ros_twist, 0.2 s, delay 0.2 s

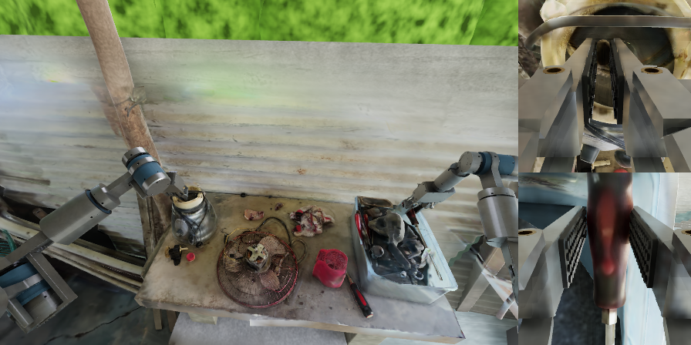R 642 -600 122, 34 -14 -93, -10 -99 11, 29. L 656 284 189, 51 1 -86, 1 -100 0, 9. Base. Camera 51 0 799, 78 0 -63, 0 -100 0

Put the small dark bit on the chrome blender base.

right_twist: {linear: {x: 0.007, y: 0.009, z: 0.004}, angular: {x: 0.00, y: -0.01, z: 0.02}}
right_gripper: {position: 0.000}
left_twist: {linear: {x: 0.001, y: -0.002, z: 0.000}, angular: {x: 0.00, y: 0.00, z: 0.00}}
left_gripper: {position: 0.000}
cmd_vel: {linear: {x: 0.000, y: 0.000}, angular: {z: 0.00}}
